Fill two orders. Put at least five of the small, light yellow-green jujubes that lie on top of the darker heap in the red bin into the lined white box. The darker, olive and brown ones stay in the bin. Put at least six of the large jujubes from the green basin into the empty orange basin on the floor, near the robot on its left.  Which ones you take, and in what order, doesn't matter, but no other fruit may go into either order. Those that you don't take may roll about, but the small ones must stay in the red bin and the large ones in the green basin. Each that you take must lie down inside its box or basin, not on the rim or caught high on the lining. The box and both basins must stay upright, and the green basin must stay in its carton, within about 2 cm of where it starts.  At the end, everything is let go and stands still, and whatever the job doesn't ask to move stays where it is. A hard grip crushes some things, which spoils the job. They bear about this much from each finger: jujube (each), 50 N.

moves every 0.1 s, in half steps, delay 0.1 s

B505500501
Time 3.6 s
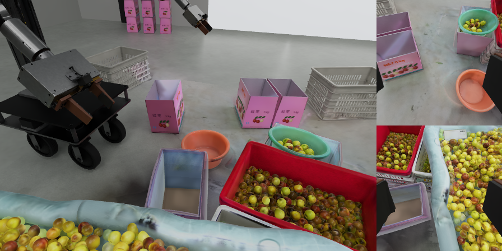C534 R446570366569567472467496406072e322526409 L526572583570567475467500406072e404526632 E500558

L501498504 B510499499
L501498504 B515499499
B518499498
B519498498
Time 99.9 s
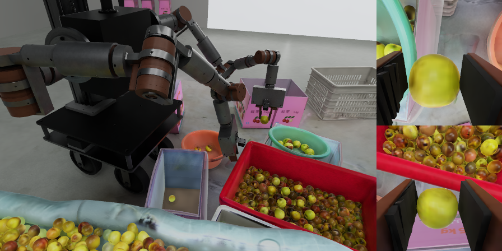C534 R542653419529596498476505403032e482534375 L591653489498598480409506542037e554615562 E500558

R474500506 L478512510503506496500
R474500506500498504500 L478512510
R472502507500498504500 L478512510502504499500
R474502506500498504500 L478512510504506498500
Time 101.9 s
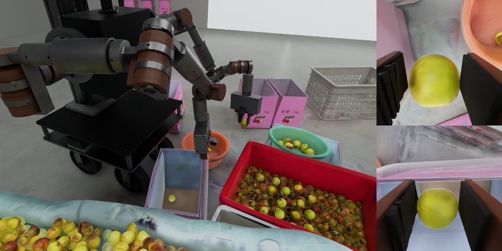C534 R513656425510599500485501401032e481531374 L569666499504599491421509560037e545627572 E500558

R475512508500496504500 L479516508504506498500
R474512506500496504500 L479516508504506498500
R477512507500498504500 L479516508504504498500
R477514507500498504500 L481516507501504497500
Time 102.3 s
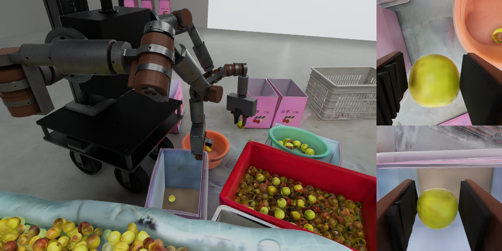C534 R508658427507600500487501401032e482532375 L565669501505600493423509564037e543628574 E500558

R478518506500496504500 L479516508501506497500
R478520504501496506500 L478516510504506498500
R478520506501498506500 L480516509504506498500
R478518506500498504500 L479516508504506498500
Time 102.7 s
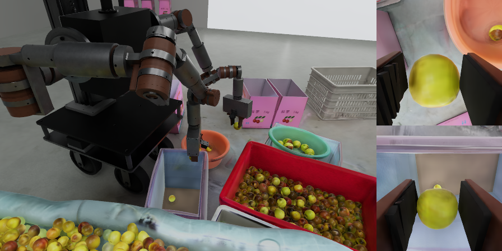C534 R503662428503600500489501401032e482535376 L560672503507600494426509567037e541630576 E500558

R478518506500498504500 L479514508504506498500
R482520504 L481514507501506497500
R484524503 L479518508501506497500e481514507
R484524503 L478518510504506498500e482514504
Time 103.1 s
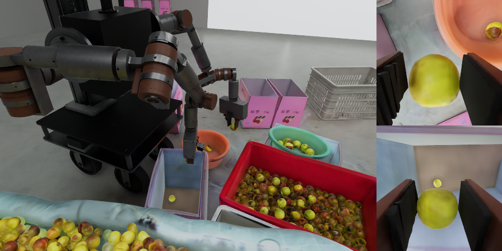C534 R500665429501600500490500400032e483537376 L557675504509600496429509570037e539632578 E500558

R484524503 L479516508504506498500
R484524503 L481516507504506498500
R486524502 L479518508504506498500
R488524503 L481518507503506496500
